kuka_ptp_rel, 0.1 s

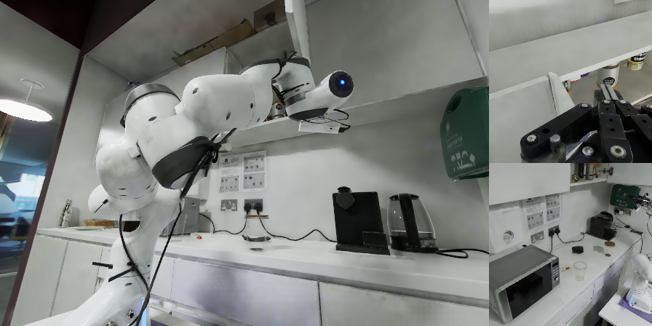R joints 50 -77 -62 -102 21 135 -69, 416 -426 957, 85 44 28, -48 87 9, 0. Camera -365 -583 530, 83 49 26, 50 -86 2

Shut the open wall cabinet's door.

PTP_REL {A1 1.53, A2 -0.72, A3 -0.25, A4 3.16, A5 -0.17, A6 -3.13, A7 0.26}
GRIP(0.0)
